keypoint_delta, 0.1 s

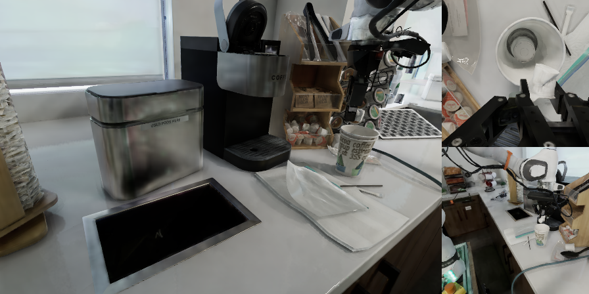R 333 158 574, 2 100 -3, -38 -2 -93, 29. Camera 319, 2 41 91, 100 -4 0

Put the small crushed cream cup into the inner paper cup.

R531519489493500502497502510
